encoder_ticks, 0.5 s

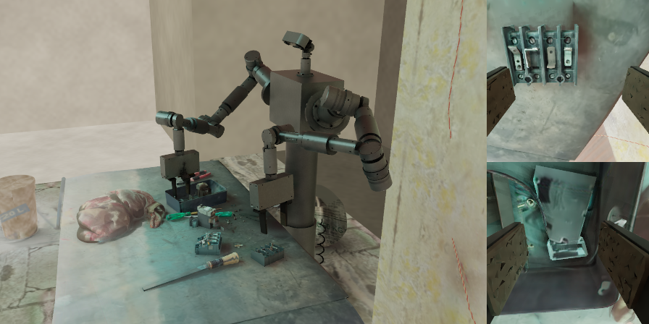R joints 157 -110 -93 -57 17 112 -63, 471 -24 65, 0 1 -100, 97 23 0, 49. L joints 65 38 -51 -132 -66 90 0, 270 440 107, -3 11 -99, -95 -31 0, 78. Camera 849 1741 846, -32 -88 -34, -94 34 0
3833,793,987,1395,2242,3317,1326,49,2789,2480,1470,542,1292,3073,2048,78

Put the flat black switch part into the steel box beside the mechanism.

3855,788,1025,1379,2216,3357,1312,78,2789,2480,1470,542,1292,3073,2048,78
